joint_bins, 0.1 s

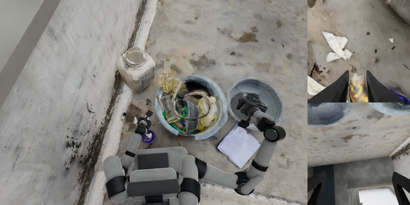R joints 39 78 94 -103 -49 -76 -38, 364 -540 523, 73 -23 -64, 40 91 13, 89. L joints 14 10 -27 -113 -26 66 -27, 412 25 75, 36 -29 -89, -60 -80 2, 24. Camera 61 -8 1404, 36 -2 -93, -7 -100 -1

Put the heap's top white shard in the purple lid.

128 128 128 128 128 128 128 254 128 135 123 122 131 132 129 60
